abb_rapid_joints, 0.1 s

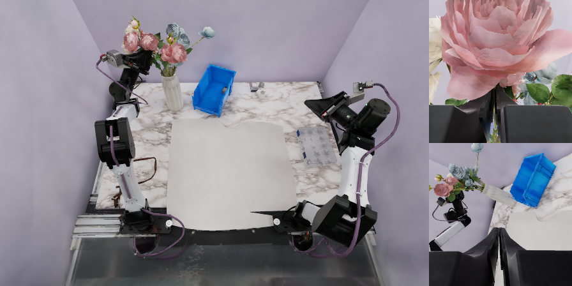R joints -27 66 57 2 -59 50, 340 -300 351, 85 52 -7, 24 -51 -83, 0. L joints 9 122 86 80 31 -41, 574 282 379, 69 -42 59, -63 -75 20, 0. Camera -165 45 970, 49 -2 -87, -2 -100 1
T_ROB_R: MoveAbsJ [-27.4,66.1,57.3,1.7,-58.7,49.6], vmax, fine, tool0;
T_ROB_R: g_MoveTo 0.0;
T_ROB_L: MoveAbsJ [8.6,121.9,86.5,79.5,30.7,-40.8], vmax, fine, tool0;
T_ROB_L: g_MoveTo 0.3;

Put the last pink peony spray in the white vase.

T_ROB_L: MoveAbsJ [7.7,123.0,85.7,79.5,32.1,-38.2], vmax, fine, tool0;
T_ROB_L: g_MoveTo 0.0;
